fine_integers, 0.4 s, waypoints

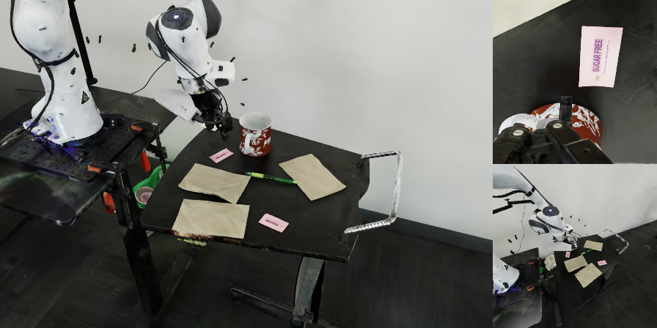R 446 40 81, 12 23 -96, -89 46 0, 62. Camera 837 -791 705, -27 73 -63, 94 35 0
44605,3988,8102,-15152,24780,1982,6222

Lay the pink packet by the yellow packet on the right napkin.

44487,2313,1213,-15983,27013,23,6205
